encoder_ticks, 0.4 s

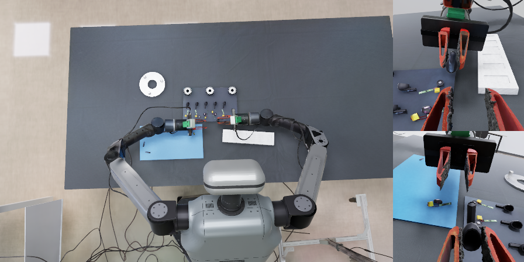R joints 4 145 -92 79 -31 -130, 405 -14 82, 0 99 -13, 98 2 20, 13. L joints -4 139 -86 -78 34 124, 387 65 92, -1 -99 -14, -100 2 -9, 24. Camera 170 116 1482, 13 -1 -99, -4 -100 0
2096,3703,1007,2950,1699,563,13,2000,3627,1066,1163,2429,3461,24

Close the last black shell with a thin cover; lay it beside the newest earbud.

2141,3687,1025,2734,1728,635,0,1951,3584,1161,1490,2355,3248,25
